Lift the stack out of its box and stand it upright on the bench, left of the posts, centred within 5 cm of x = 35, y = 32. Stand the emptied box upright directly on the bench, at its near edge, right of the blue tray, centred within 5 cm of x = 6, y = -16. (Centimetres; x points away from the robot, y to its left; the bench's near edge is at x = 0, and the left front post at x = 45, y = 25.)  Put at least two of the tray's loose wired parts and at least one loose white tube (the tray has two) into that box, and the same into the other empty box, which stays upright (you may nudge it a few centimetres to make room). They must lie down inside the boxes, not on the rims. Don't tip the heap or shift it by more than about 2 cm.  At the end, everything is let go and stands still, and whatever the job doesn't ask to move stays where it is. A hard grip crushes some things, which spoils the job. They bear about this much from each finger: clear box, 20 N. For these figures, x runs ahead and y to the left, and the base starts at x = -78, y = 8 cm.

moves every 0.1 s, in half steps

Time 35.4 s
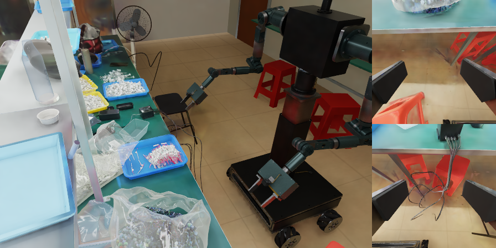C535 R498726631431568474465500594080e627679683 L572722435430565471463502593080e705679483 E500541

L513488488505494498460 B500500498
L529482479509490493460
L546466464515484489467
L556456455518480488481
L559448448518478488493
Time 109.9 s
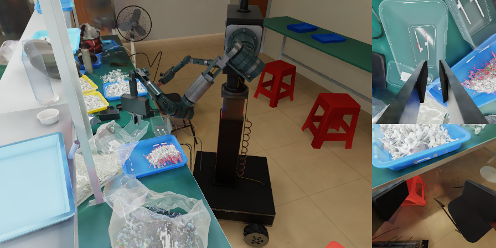C535 R449726715427568512516500599080e586679696 L433709559500600500591500459016e485646493 E500541

L517486481500510500500
L505498493e508510499
Le507508507
hold
hold
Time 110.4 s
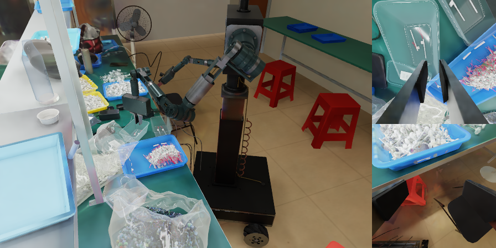C535 R449726715427568512516500599080e586679696 L435709557500600500590500456016e487648490 E500541

hold
L504506497500504500500e504506497
L516518485500516500500e516518485
L534532471500530500500e532532469
L548544456500540498500e546542455
L559550449500548498500e554546445
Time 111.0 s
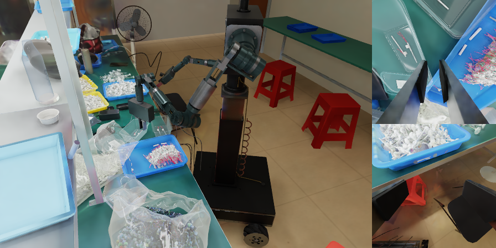C535 R449726716427568512516500599080e586679696 L442715551500600500575500434016e494654484 E500541

L564548444500550500500e562544440
L566544445500548500500e564540442
L561536450500544500500e559532448
L551524462500534500500e547522461
L531514477500520498500e529512475
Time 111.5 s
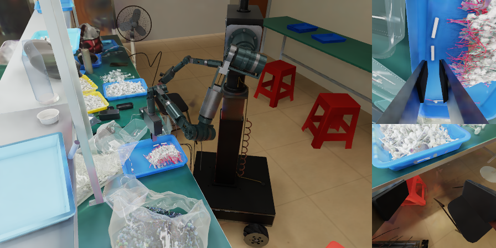C535 R449726715427568512516500599080e586679696 L457724539500600500545500411016e507663472 E500541

L513506490500508498500e511504492
L504502497
hold
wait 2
L503506506500498502500
L504514512500496502500
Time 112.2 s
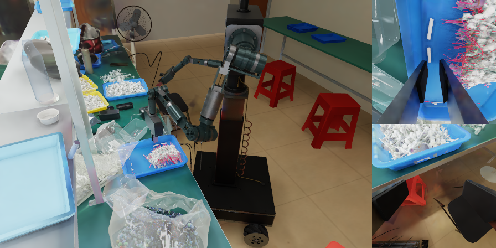C535 R449726715427568512516500599080e586679696 L458725539500600500544500410016e508663471 E500541

L506520511
L505522507500498500500
L502522502
L500524500
L500524500
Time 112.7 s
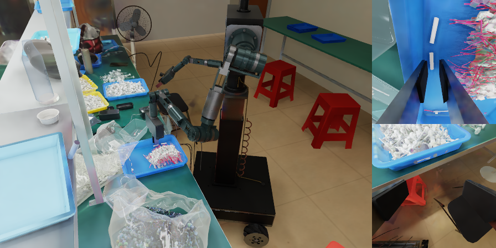C535 R449726715427568512516500599080e586679696 L458731540499600500545500411016e510665472 E500541

L502524500
L502524500
L502524500
L500514500500500500489
L500504500500500500489
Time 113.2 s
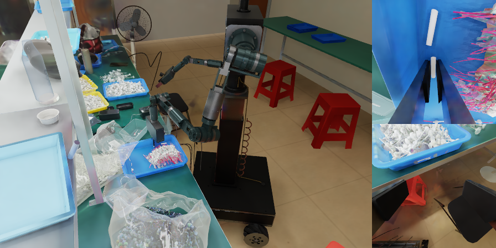C535 R448726715427568512516500599080e586679696 L459736540500600499545500411006e511665472 E500541

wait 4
L500500500500500500506
hold
L500474500
L500448500
L489428506
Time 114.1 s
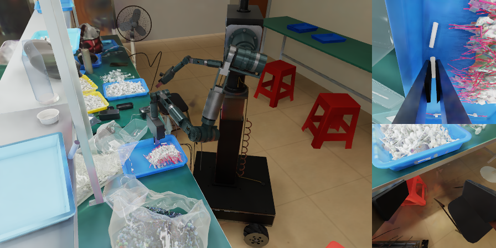C535 R448726715427568512516500599080e586679696 L459729540500600500545500411005e510665473 E500541

L477416508
L463434512
L458460516
L475482510
L492494503
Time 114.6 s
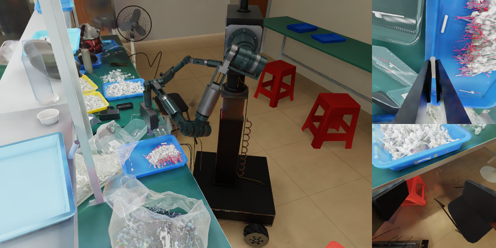C535 R448726715427568512516500599080e586679696 L452717543499600500545501411005e502661476 E500541

hold
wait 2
L490500503e495498507
L467502509500498500500e485494522
L438506517e474488540
L419506526500498502500e464480556
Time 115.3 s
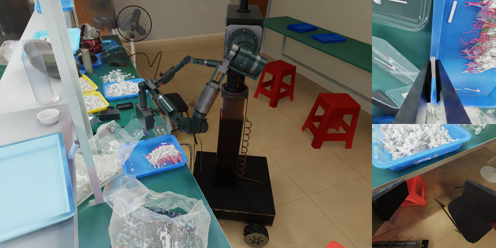C535 R448726715427568512516500599080e586679696 L444719545500600499546500411005e499659482 E500541

L412502532e457472565
L414500533e456466571
L422498534e460464571
L438496532500500498500e465464564
L457496527e473468551
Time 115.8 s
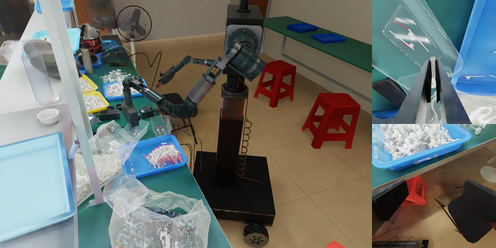C535 R448726715427568512516500599080e586679696 L424719553500600499546499411005e490651498 E500541

L476496518500502498500e484480531
L491498507e494492513
L496498503
hold
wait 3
L500510502
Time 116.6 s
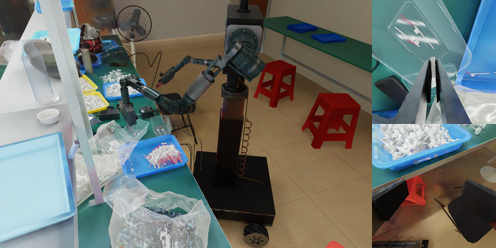C535 R448726715427568512516500599080e586679696 L422719554501600499545499411005e488649501 E500541

L498520502
L500524502
L500524502502500502500
L500524502
L502526500
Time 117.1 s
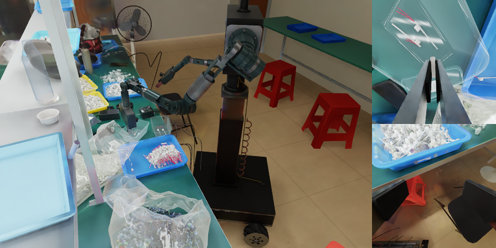C535 R448726715427568512516500599080e586679696 L421724555499600501546501411005e489650502 E500541

L500524500
L500524500
L502524500
L502524500
L500524500
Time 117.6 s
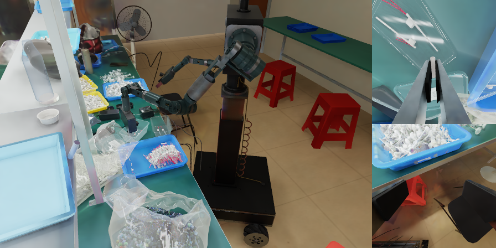C535 R448726715427568512516500599080e586679696 L421731555499600500546501411005e489650503 E500541

L500524500
L502514500500500498514e494494499
L502504500500500498512e493494497
hold
hold
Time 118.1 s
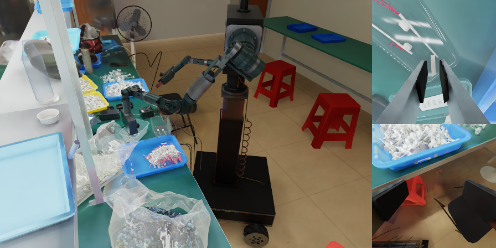C535 R448726715427568512516500599080e586679696 L422734555501600500545500411017e489650503 E500541

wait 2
L500476500
L500452500
L504430499
L510418499500504502500
L539428490500516502500
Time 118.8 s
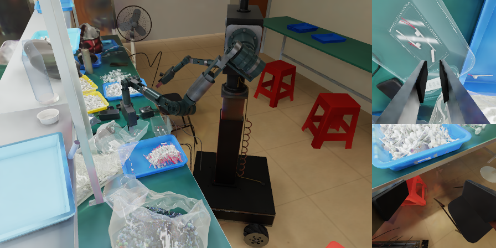C535 R448726715427568512516500599080e586679696 L424718555500600501542501409017e489650499 E500541

L566442482500526500500
L578452478500528500500
L576450478500528502500
L560464483500522500500
L543474487500516500500
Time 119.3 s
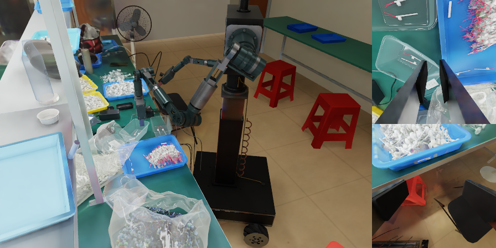C535 R448726715427568512516500599080e586679696 L441705550499600500521501402017e494655487 E500541

L521486493500508500500
L506498497
hold
hold
L514514496e511510494
L547550487e541534480
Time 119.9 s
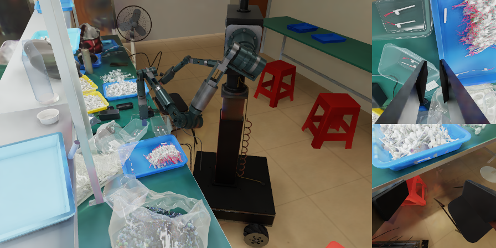C535 R448726715427568512516500599080e586679696 L445706549499600500519500402017e497658484 E500541

L583584475498500498500e574554465
L609596469e594560455
L609582473e593550458
L580552482e566532470
L535522493e528512486
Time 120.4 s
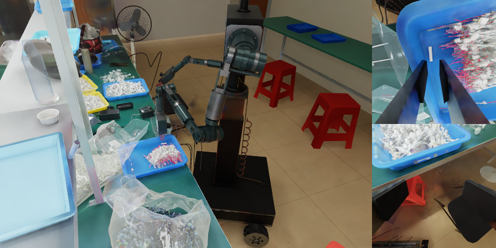C535 R448726715427568512516500599080e586679696 L468725543501600499518499402017e516669476 E500541

L508506499
hold
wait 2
L503506508
L506514511502496500500
L505520509
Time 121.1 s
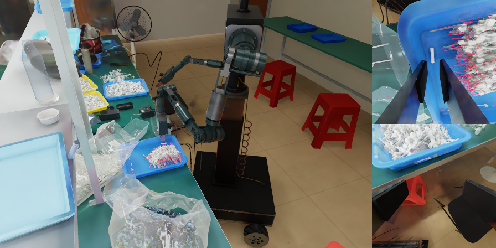C535 R448726715427568512516500599080e586679696 L468726544500600500520500402017e516669476 E500541

L503522504
L502522502
L502524500
L502524500
L500524500
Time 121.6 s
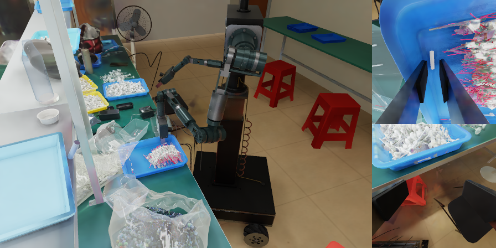C535 R448726715427568512516500599080e586679696 L468732544500600500521500402016e518670476 E500541

L500524500
L500522500
L500512502500500500489
L502504502500500500489
hold
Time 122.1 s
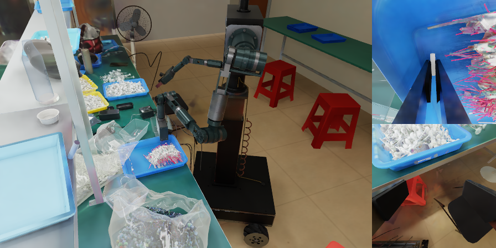C535 R448726715427568512516500599080e586679696 L468736544500600500521500402005e519670476 E500541

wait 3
L500500500500500500506
hold
L500474500
L500448500
L496428515
L494416525
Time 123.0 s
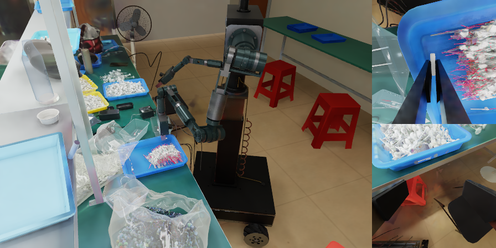C535 R448726715427568512516500599080e586679696 L469725546501600500521499402005e517670478 E500541

L493436537
L492460544
L496482529
L497494509
hold
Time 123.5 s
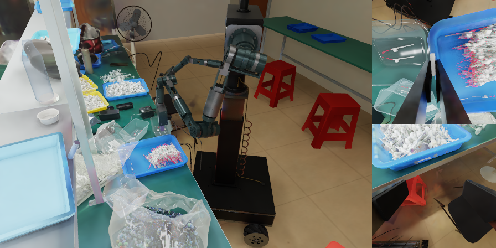C535 R448726715427568512516500599080e586679696 L467717552500600501521501402005e512669485 E500541

hold
L498504525e498502525
L492510568e497504571
L494508580e498504581
L499502545e499500545
L500500510
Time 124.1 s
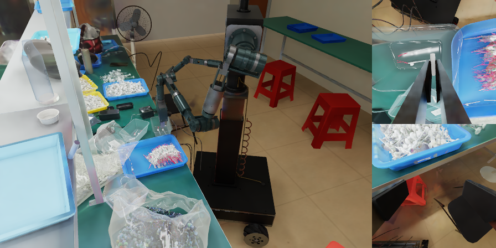C535 R448726715427568512516500599080e586679696 L467719564501600500521500402005e512669496 E500541

hold
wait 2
L498510500
L496520501
L496524501
L498524500498500500500
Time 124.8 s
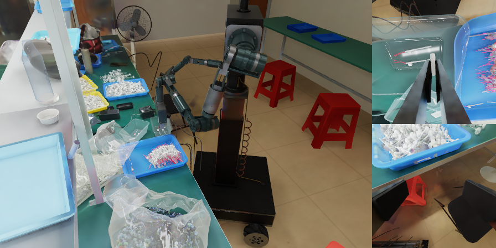C535 R448726715427568512516500599080e586679696 L466722564500600500521500402005e512669496 E500541

L500524500
L500524500
L500524498
L500526498
L500526500
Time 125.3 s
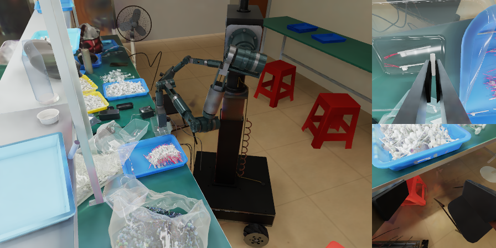C535 R448726715427568512516500599080e586679696 L465728564500600500521500402005e513670495 E500541

L502524500e513506506
L502524500e513508506
L502526502
L500514500500500500514
L500502498500500500512
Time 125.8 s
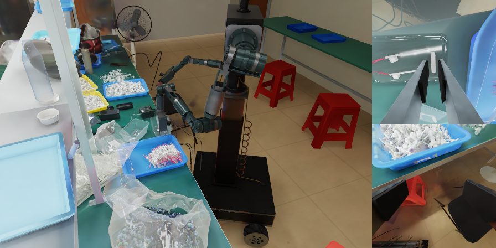C535 R448726715427568512516500599080e586679696 L465734563500600499521499402015e515671496 E500541

hold
hold
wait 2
L500474502
L500448502
L502422498
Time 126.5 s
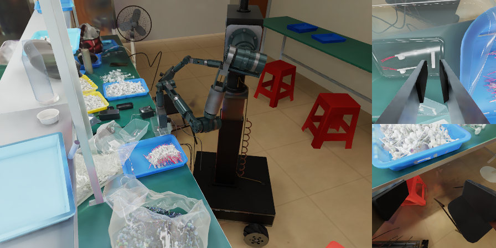C535 R448726715427568512516500599080e586679696 L466727563500600499520499402017e515671496 E500541

L505406495
L525412480
L545422463
L541442463
L532458473
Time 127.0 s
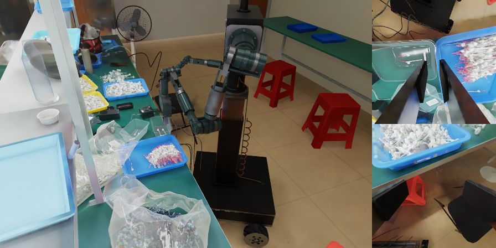C535 R449726715427568512516500599080e586679696 L473706557500600500521500402017e515671493 E500541

L516480487
L504496497
hold
hold
hold
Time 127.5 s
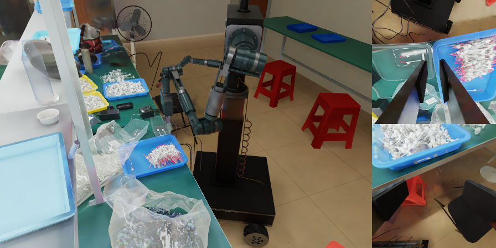C535 R449726715427568512516500599080e586679696 L475704555500600499521500402017e516671493 E500541

hold
hold
hold
hold
hold
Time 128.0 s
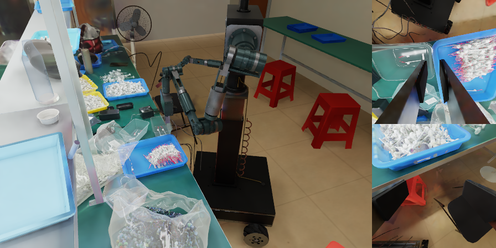C535 R449726715427568512516500599080e586679696 L475704555500600499521500402017e516671493 E500541

hold
hold
hold
hold
hold
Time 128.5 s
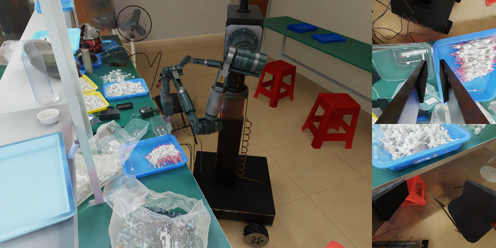C535 R449726715427568512516500599080e586679696 L475704555500600499521500402017e516671493 E500541

done
